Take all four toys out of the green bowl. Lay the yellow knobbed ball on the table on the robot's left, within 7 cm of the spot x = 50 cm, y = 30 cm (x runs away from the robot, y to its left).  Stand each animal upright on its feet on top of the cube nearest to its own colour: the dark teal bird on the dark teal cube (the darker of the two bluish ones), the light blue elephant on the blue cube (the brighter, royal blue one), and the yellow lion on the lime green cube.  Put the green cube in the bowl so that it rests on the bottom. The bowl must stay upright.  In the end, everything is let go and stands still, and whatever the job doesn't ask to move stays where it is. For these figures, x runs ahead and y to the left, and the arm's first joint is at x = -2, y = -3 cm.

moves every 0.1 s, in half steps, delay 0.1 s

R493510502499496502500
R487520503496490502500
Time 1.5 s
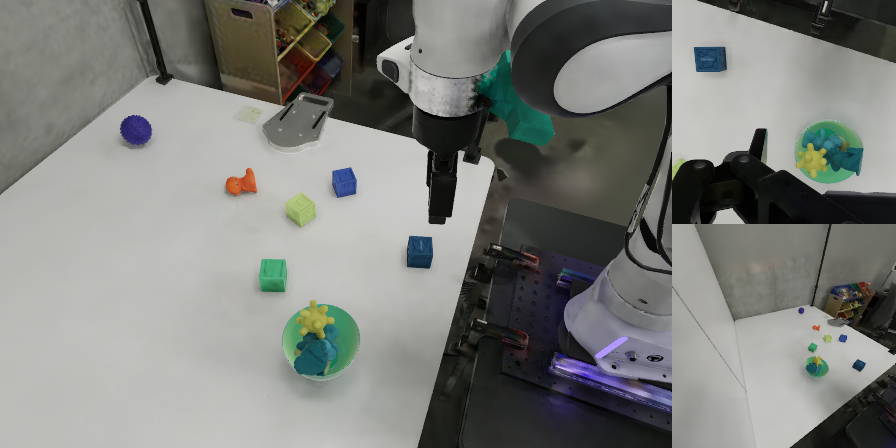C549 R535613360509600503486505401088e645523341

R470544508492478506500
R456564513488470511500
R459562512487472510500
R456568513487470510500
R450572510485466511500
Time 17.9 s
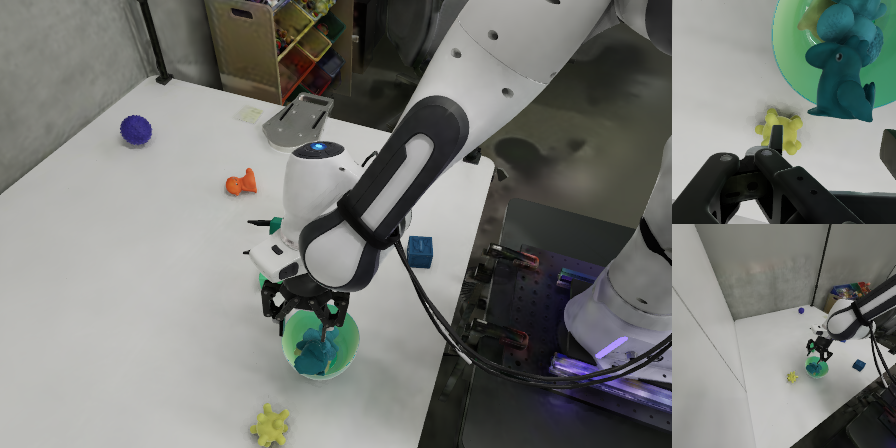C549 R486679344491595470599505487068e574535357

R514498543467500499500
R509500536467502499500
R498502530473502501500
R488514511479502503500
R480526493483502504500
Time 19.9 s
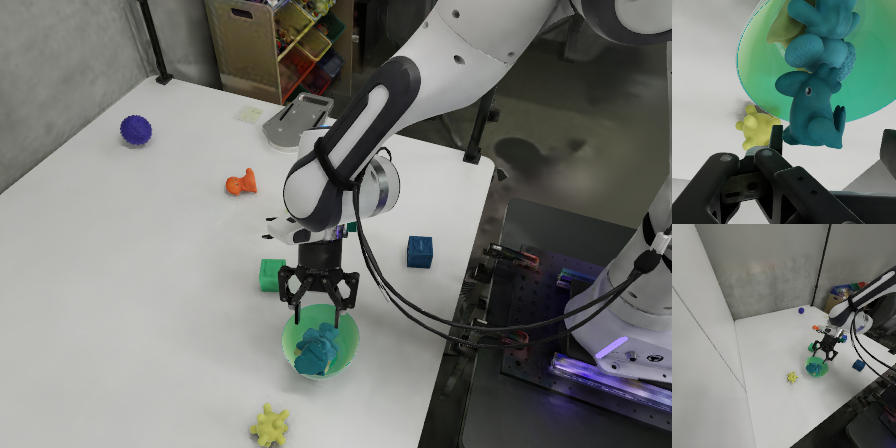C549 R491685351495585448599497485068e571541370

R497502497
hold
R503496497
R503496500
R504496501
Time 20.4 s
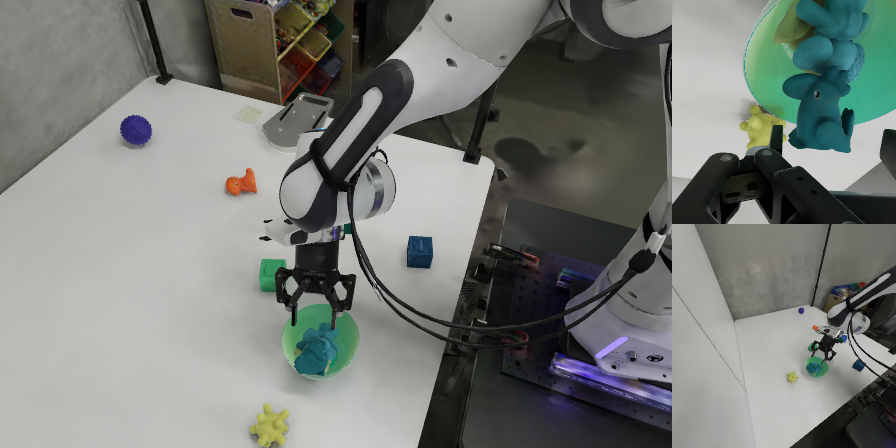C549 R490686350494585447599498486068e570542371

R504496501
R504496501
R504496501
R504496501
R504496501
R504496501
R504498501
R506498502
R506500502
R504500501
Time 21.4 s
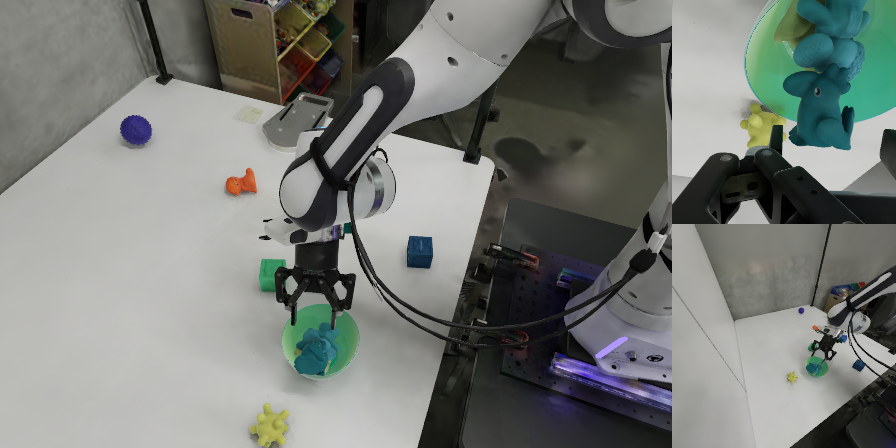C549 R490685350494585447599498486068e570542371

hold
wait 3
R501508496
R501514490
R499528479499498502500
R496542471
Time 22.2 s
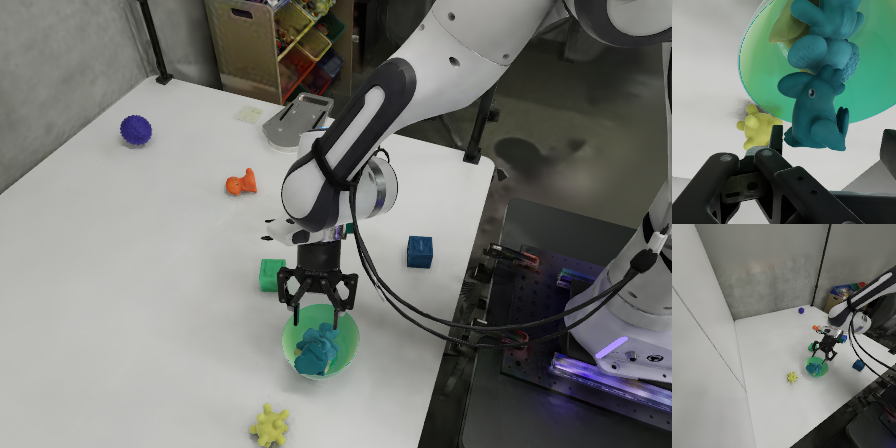C549 R491686350495585447599497486068e570542371

R493554465
R486558467
R484552476
R480546481502500507500
R476540485502500507500
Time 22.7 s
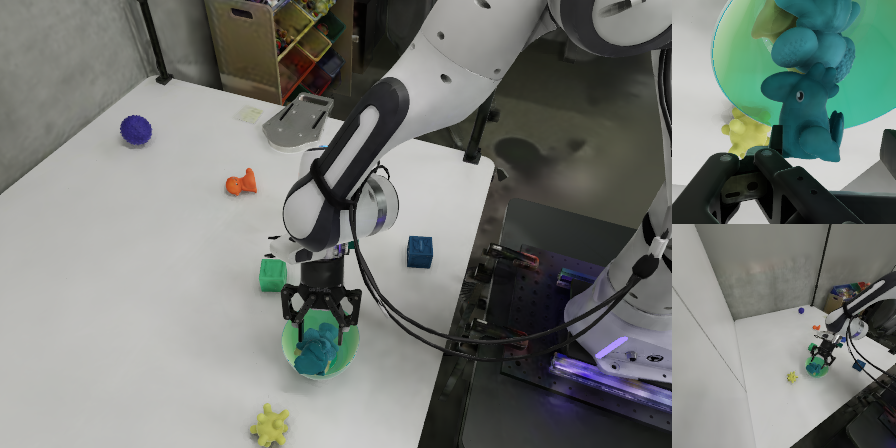C549 R493691345497584446599495487068e567544371

R475538487502500507500
R475534489502500507500
R473534488501500506500
R473534488501500506500
R473534488501500506500
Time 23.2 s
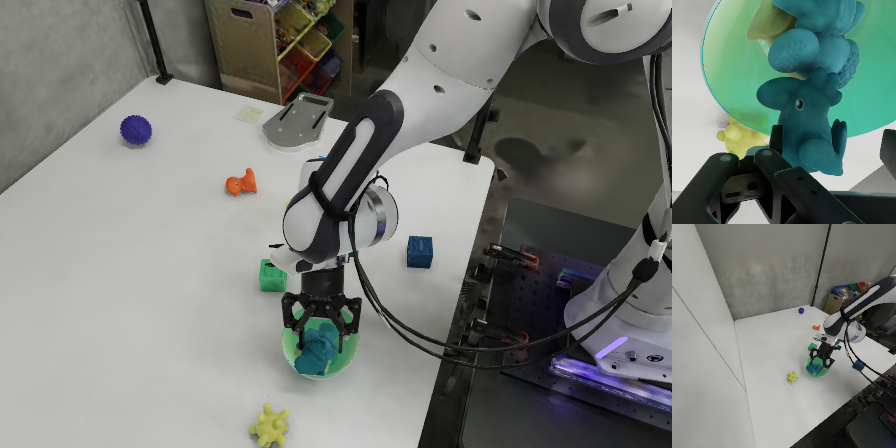C549 R493695343497584446599495487068e565546371

R475532489502500507500
R476528491502502507500
R477524494502502507500
R477520494501500508500
R477520496502500507500
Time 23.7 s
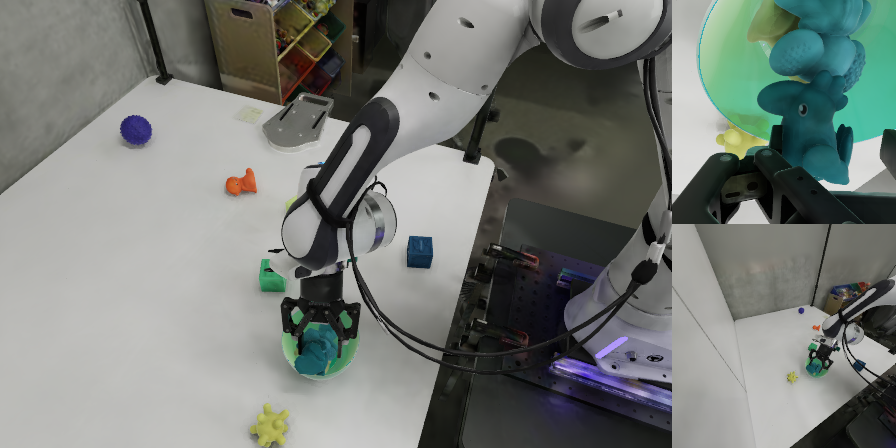C549 R493697342497584447599495487068e564548371

R477518496501500506500
R481518497
R486514498
R493508499
hold
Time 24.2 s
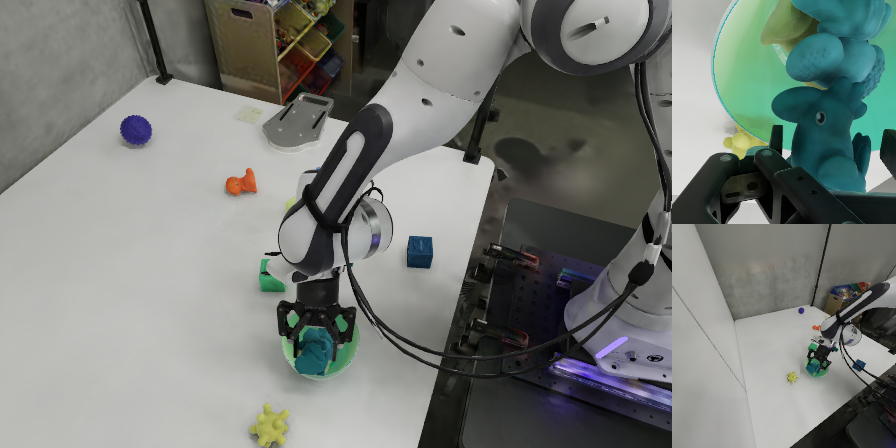C549 R490699341495585447599498487068e562550372

hold
R502494501
R502494501
R503494500
R504496501
R504496501
R504496501
R504496501
R504496501
R504496501
R504496501
R504496501
R506496499
R504498498
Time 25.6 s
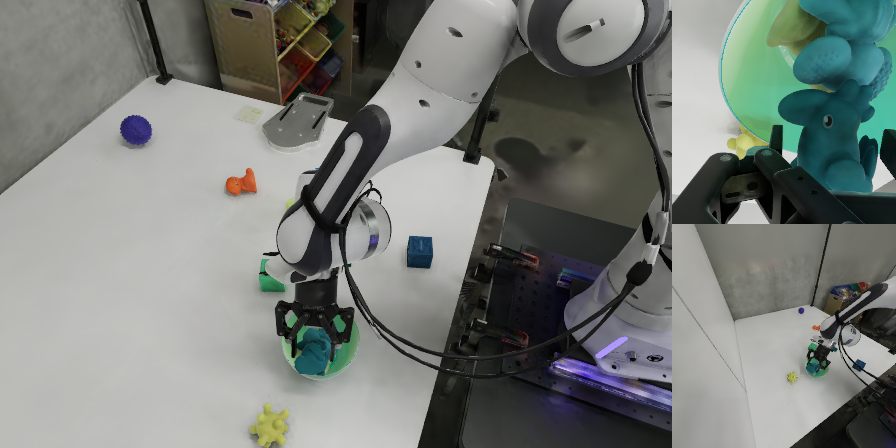C549 R489699342494585447599498487068e562551372

R504498498
hold
hold
hold
hold
R500500500500500500460
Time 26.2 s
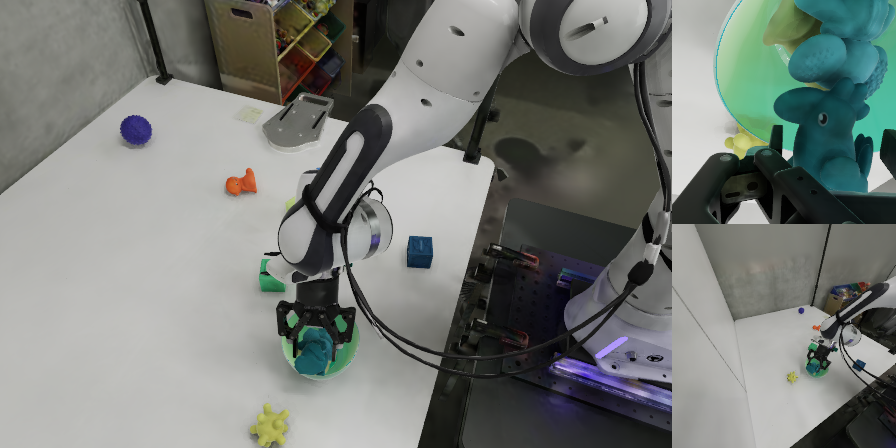C549 R490699341495585447599498487068e562550372

R500500500500500500460
R500500500500500500460
R500500500500500500460
R500500500500500500460
R500500500500500500460
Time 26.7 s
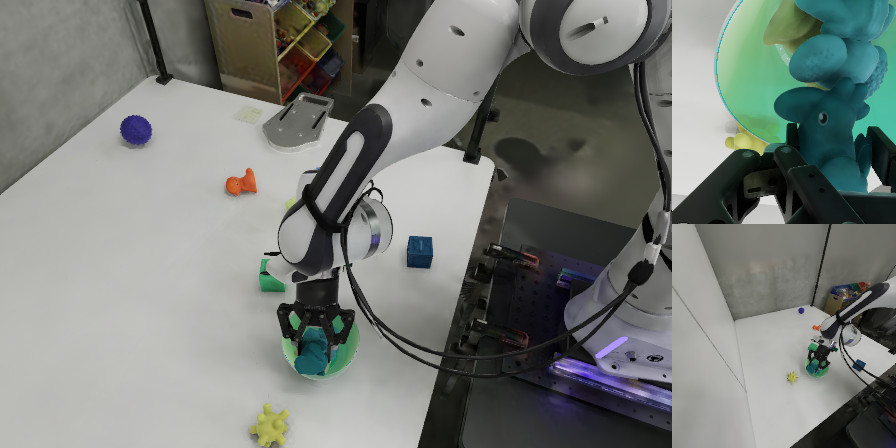C549 R490699341495585447599498487050e562550372

R500500500500500500460
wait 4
R503494500
R508488499
R509466502501502498490
R509446502504502498490
R520440519515508489490
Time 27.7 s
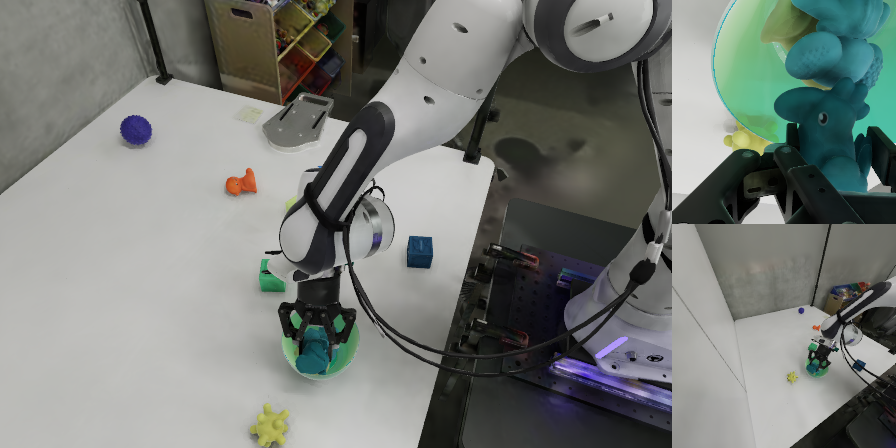C549 R491697342494585447599498487050e563548371

R534440534526510478490
R550454549536512470490
R558464556540514468490
R561474558543516468490
R561480561543516468490
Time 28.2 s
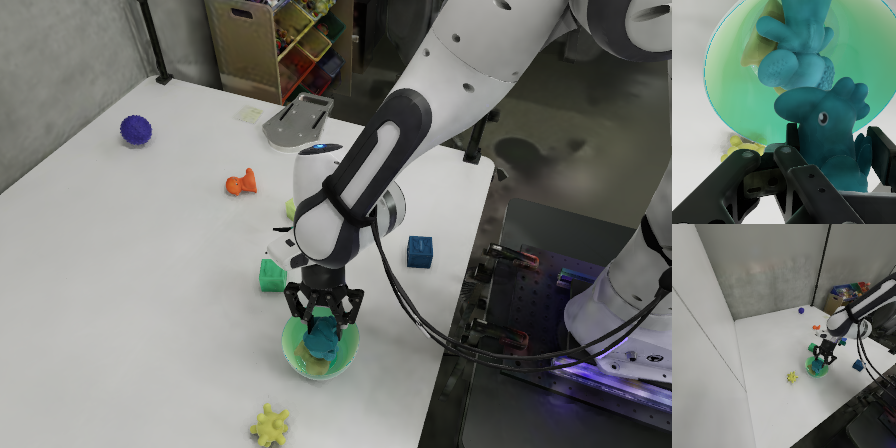C549 R495690348501591460597490480050e569540365

R558484564543516468490
R556486565543518468490
R553488568543518468490
R553488568543518468490
R552490569543518468490
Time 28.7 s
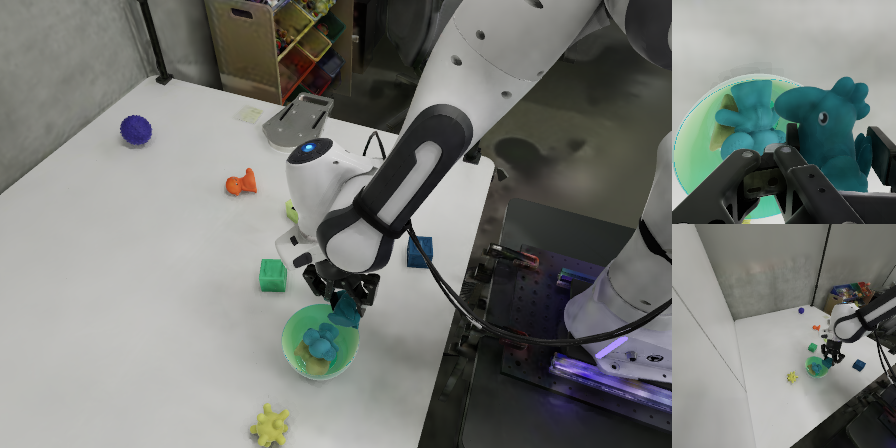C549 R508687361520597485590476464050e573536356

R549490569544516469490
R546490570545516467490
R542492571545516467490
R539494572547516469490
R535500574547516469490
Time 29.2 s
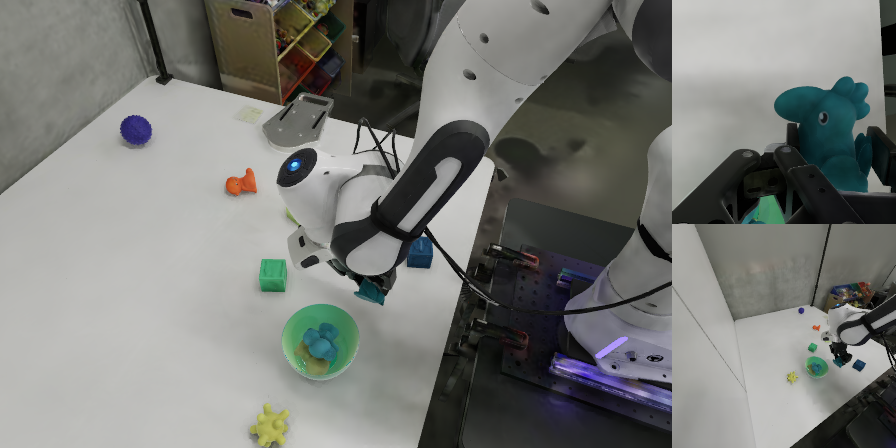C549 R521685373540592505579469448050e572536352

R535506576547516469490
R533508577548514467490
R533510579548514467490
R531510578548514467490
R530510580550514469490
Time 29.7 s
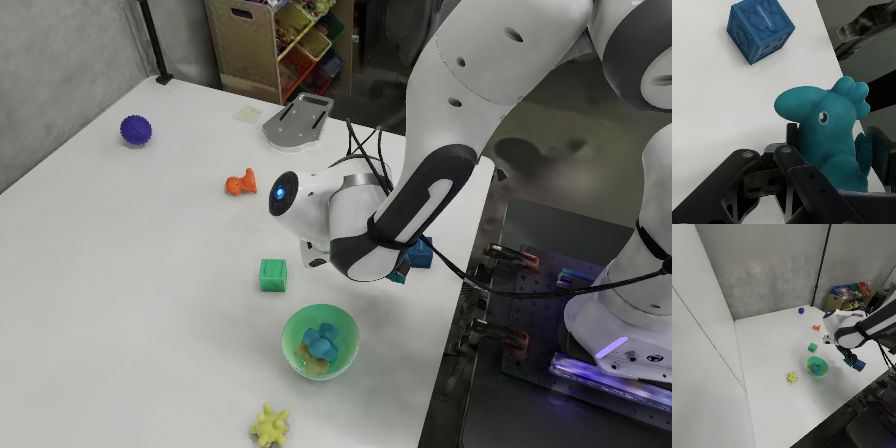C549 R532684384559578521566468432050e567540350

R529508581551512467490
R529508581551512467490
R529510581551512467490
R529512581551512467490
R529512581551510467490
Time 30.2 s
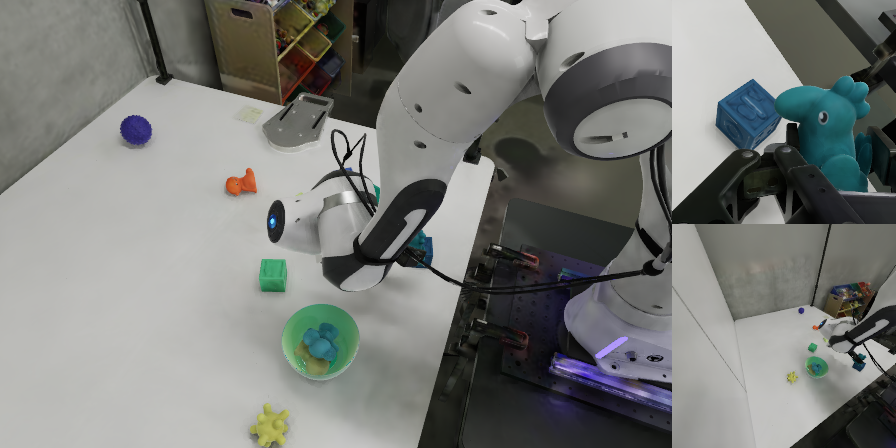C549 R543685396576557530552475418050e558550347

R526514581552510465490
R526516581552510465490
R521522578551508467490
R515526572547506469490
R507524560540504474490
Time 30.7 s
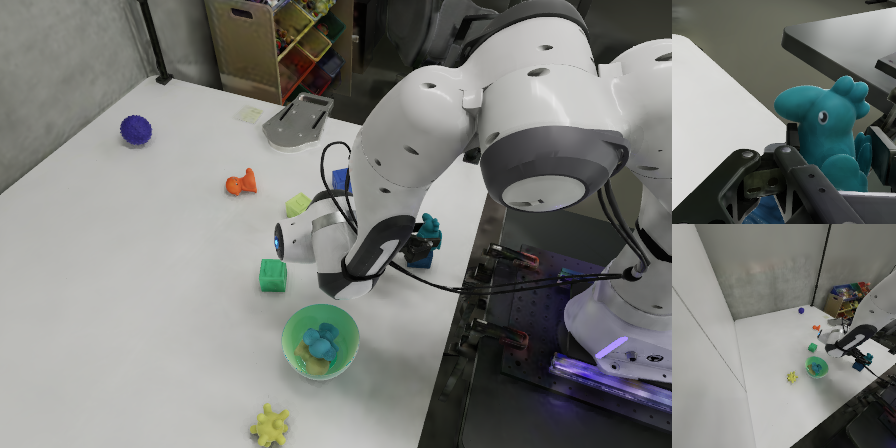C549 R554687407589532533538487409050e549565347

R493530546531500482490
R483532533523498488490
R478530523519498493490
R479526519515498494490
R479524516514498496490
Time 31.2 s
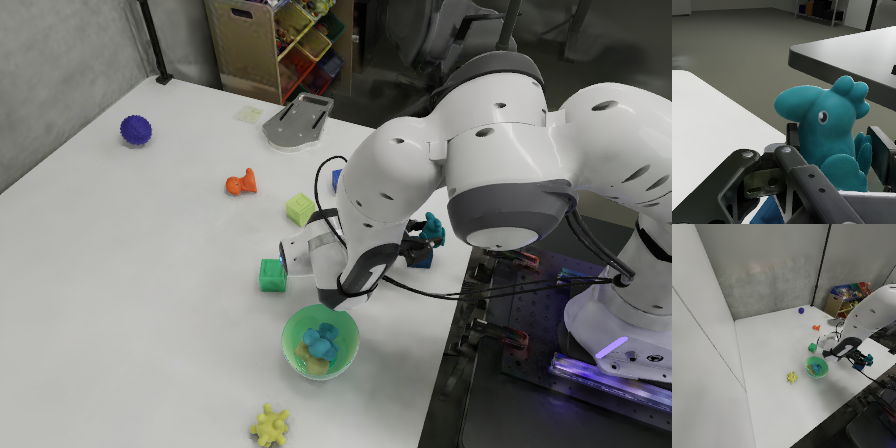C549 R556693412592519534536494407050e543579347

R481524513513498497490
R483524512513500497490
R484524510511500499490
R484522507510500498490
R485516506508500499490
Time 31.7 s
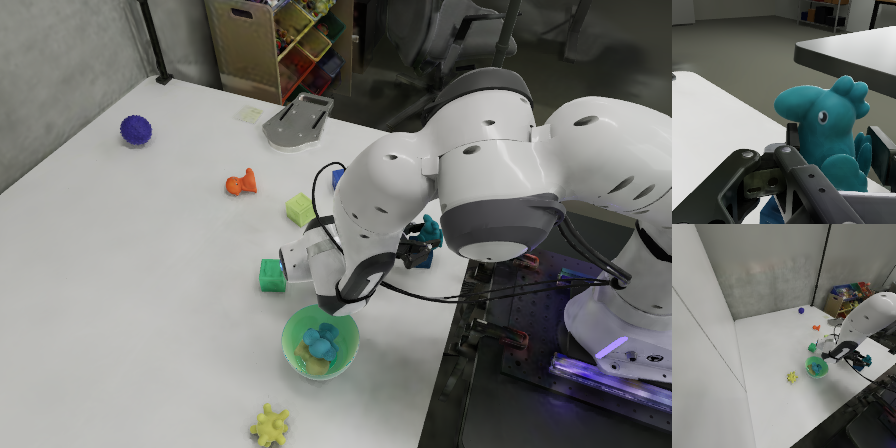C549 R556696414592517535536496407050e542584347

R485512503508500499490
R485508503508502499490
R485506503508502499490
R485506503507502501490
R487508503507500501490
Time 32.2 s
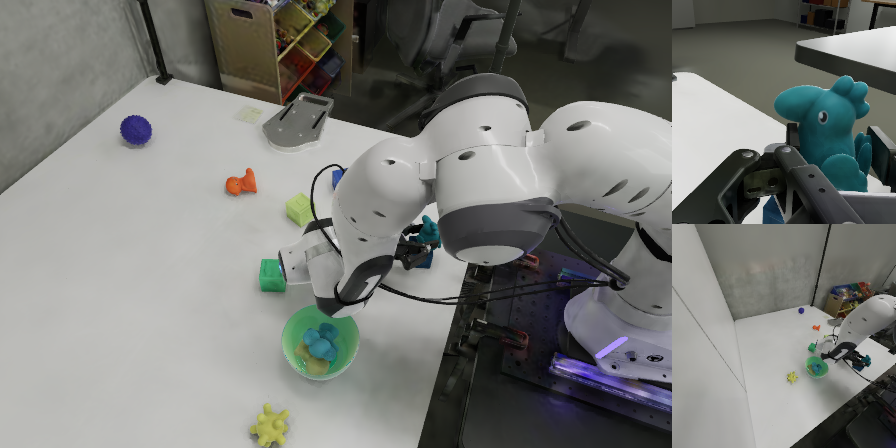C549 R556697414592516535536497407050e542586347

R493506502
R497504500
hold
hold
hold
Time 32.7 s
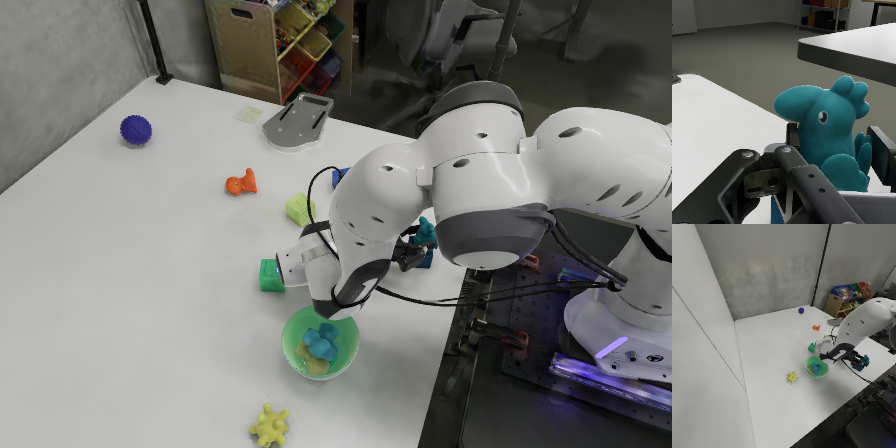C549 R554698414592515536536500407050e541588348

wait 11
R499500502
R497502500497500500490
R497506500
R499512502
R499516502
R499520502
R497524503
R497528503
R498532506
R498536506
R496532507
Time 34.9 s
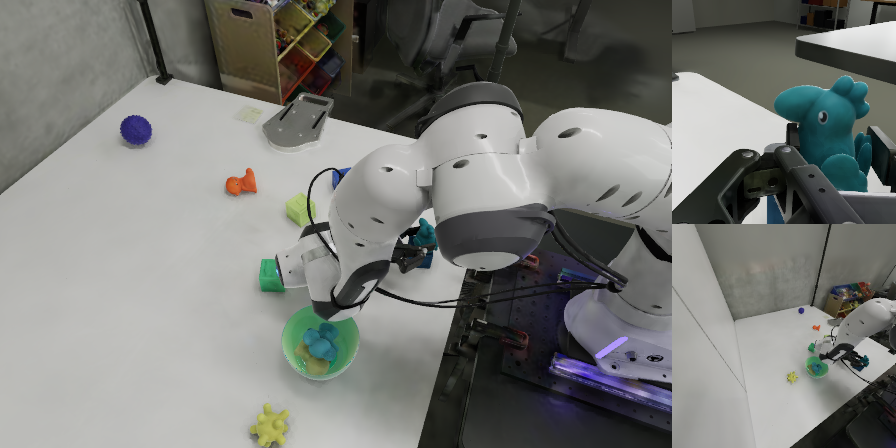C549 R554699414592515535536500407050e541589348

R496530507
R496526507
R496524507
R496524507
R495522506
R500500500
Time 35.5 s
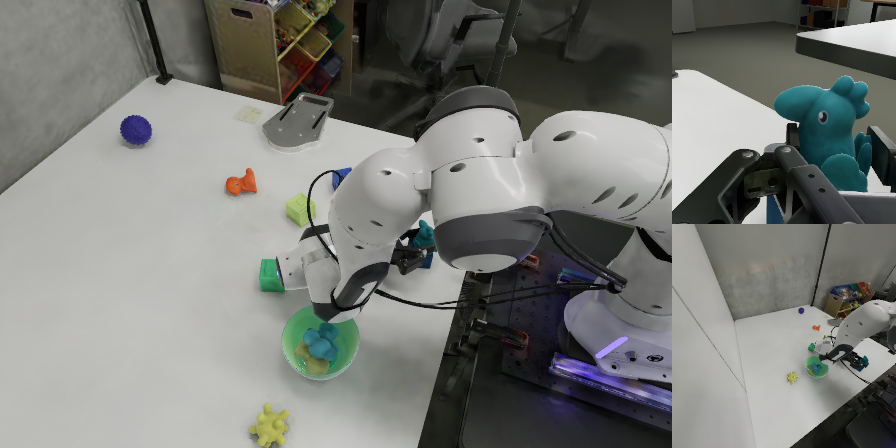C549 R554700414592514535536499407050e541590348

R500500500500500500490
hold
hold
R500500500500500500538
R500500500500500500538
R500500500500500500538
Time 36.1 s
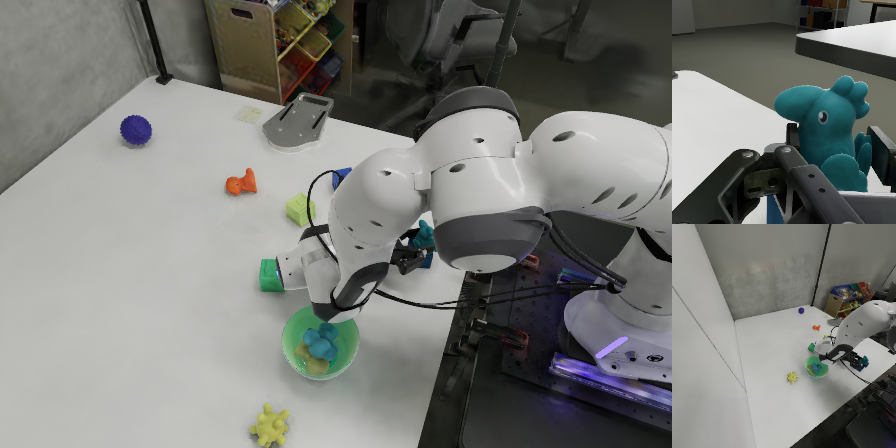C549 R554700414593514535536499407053e541590348

R500500500500500500531
R500500500500500500522
R500500500500500500513
R500500500500500500505
hold
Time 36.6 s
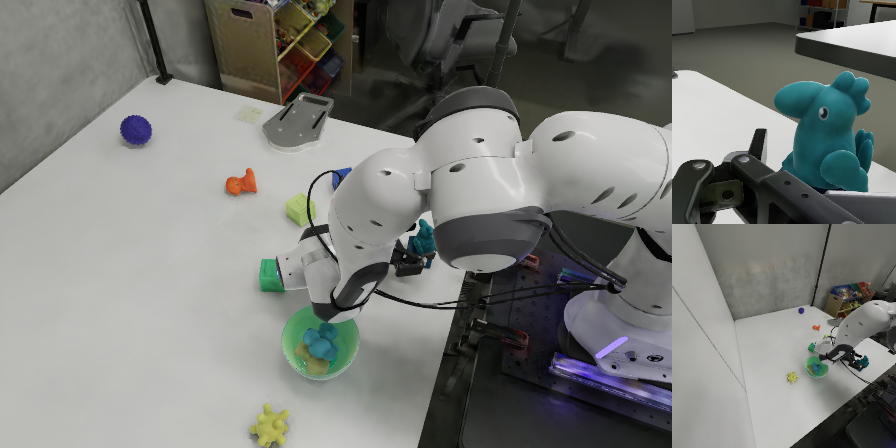C549 R554700414593514535536499407088e541590348

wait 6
R491492498
R484484494
R463460485499498502500
R442438475496498505500
R431432458489494517500
R425434446481490529500
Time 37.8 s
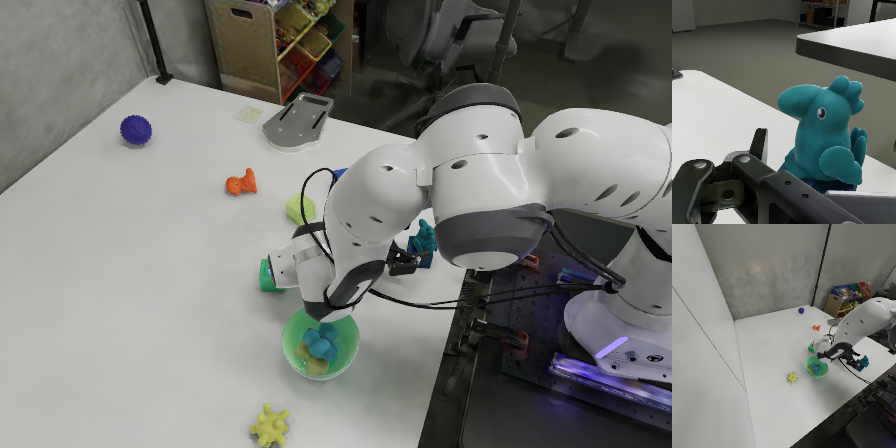C549 R549697412592517535536500407087e542588348

R450448453482490524500
R461460447478488529500
R465472442475486534500
R480484455478488526500
R477480447476488529500
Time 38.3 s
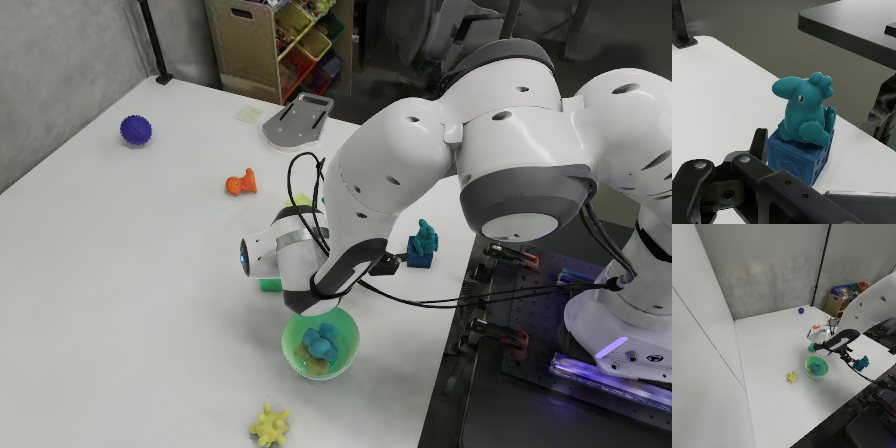C549 R536690403585536538541499409087e546572346

R470482439473486535500
R480486449477488528500
R475482440476488529500
R468484432473486535500
R478490445477488528500
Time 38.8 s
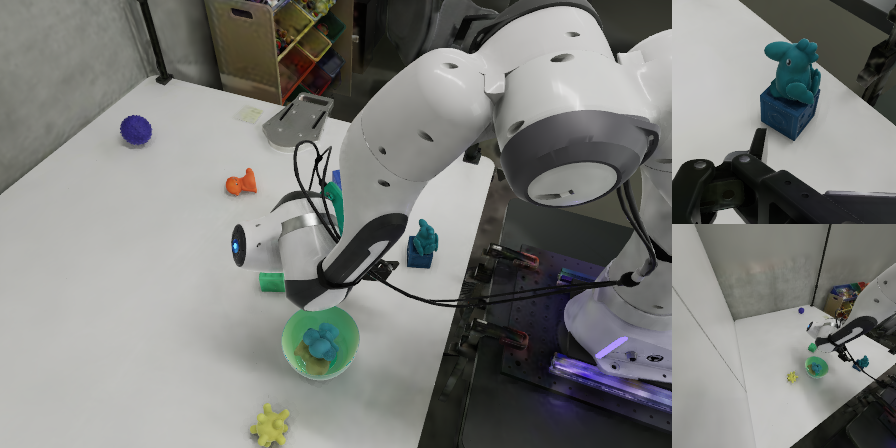C549 R528687396576553538546497411087e551560345

R476486438477486530500
R471486432473484535500
R481492445477486528500
R477488437476486529500
R470490430475484534500
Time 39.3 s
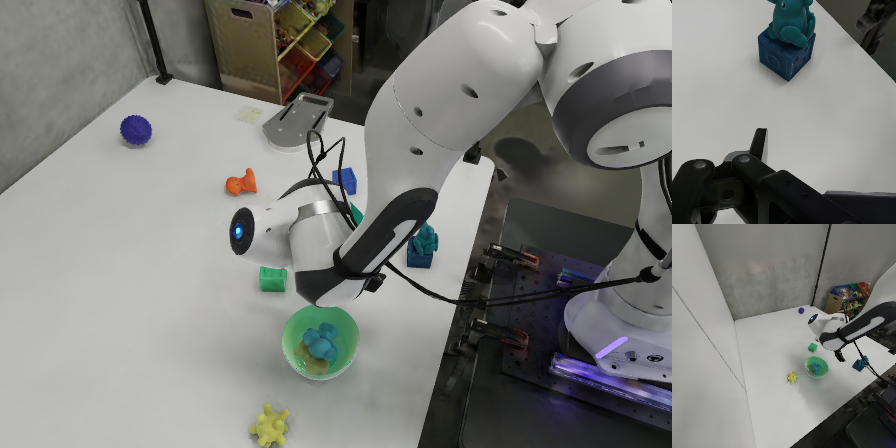C549 R519685385559573534553498415087e559549345

R481494442478486526500
R477492437476486529500
R470492430473484535500
R479496444477486528500
R477494440477486530500
